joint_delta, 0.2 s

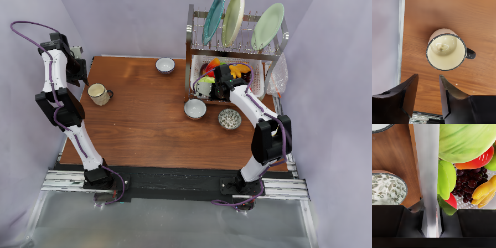R joints 20 96 77 -40 9 -70, 407 -221 153, 52 2 -85, 85 -5 52, 12. L joints 20 124 126 -72 1 8, 434 469 165, 32 11 -94, 22 -98 -4, 35. Camera -158 -35 916, 46 0 -89, 3 -100 2

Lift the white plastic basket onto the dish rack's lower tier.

R495516514526492487488
